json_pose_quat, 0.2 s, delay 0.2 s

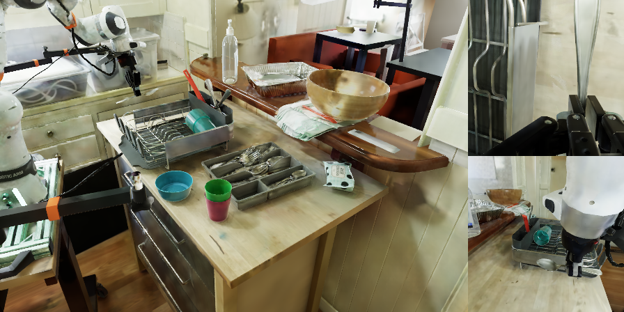R 439 343 153, 11 -35 -93, -26 89 -37, 7. Camera 314 -1074 684, 32 79 -52, 93 -37 1
{"arm": {"position": [0.439, 0.343, 0.153], "rotation": [0.032, -0.138, 0.972, -0.185], "gripper": 0.007}}

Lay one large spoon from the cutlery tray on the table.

{"arm": {"position": [0.448, 0.341, 0.088], "rotation": [0.032, -0.136, 0.974, -0.179], "gripper": 0.000}}
